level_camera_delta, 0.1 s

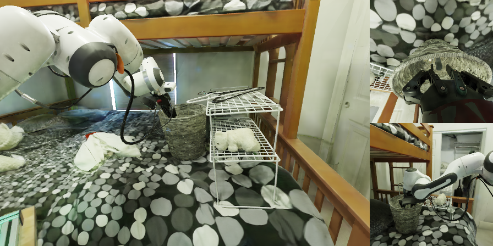R -70 291 972, 33 92 21, -50 -2 86, 45. Camera 507, 0 30 95, 100 1 0

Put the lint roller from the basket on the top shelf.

R500509498503501498499
